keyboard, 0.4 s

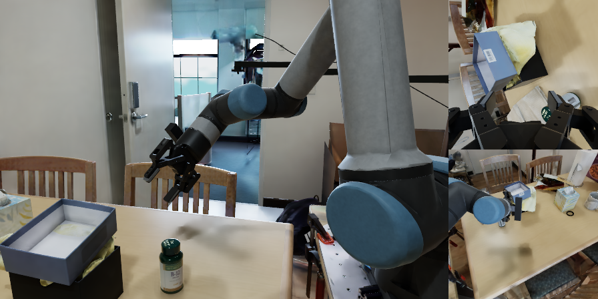R -145 242 660, -54 63 -55, 45 77 44, 70. Camera 443, 0 22 97, 100 -1 0

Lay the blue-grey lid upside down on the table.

> a21 f25 s16 k14 q7 j19 x1
